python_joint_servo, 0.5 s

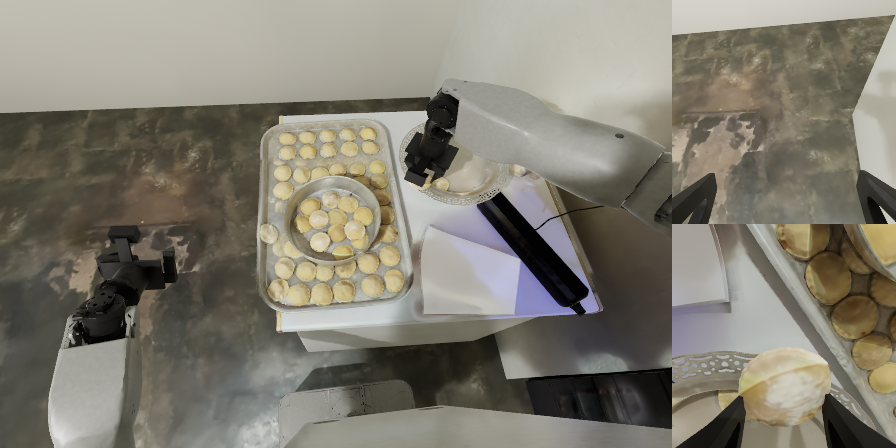R joints -58 -43 78 79 23 17 78, 615 -218 150, -7 0 -100, 60 80 -4, 47. L joints -23 17 14 -112 8 38 9, 477 414 145, 80 7 -60, -2 -99 -13, 89. Torso joints -137. Base. Head -6 63. Camera 166 52 814, 45 -6 -89, -11 -99 1
right.servo_j([-1.011, -0.743, 1.364, 1.379, 0.394, 0.292, 1.359])
right.gripper.move(0.047)
left.servo_j([-0.407, 0.303, 0.249, -1.953, 0.141, 0.658, 0.162])
left.gripper.move(0.089)
torso.move(-0.137)
base.move(0.000, 0.000, 0.000)
head.move(-0.097, 1.106)

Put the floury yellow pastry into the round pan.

right.servo_j([-0.977, -0.545, 1.328, 1.321, 0.376, 0.081, 1.403])
right.gripper.move(0.045)
head.move(-0.097, 1.107)
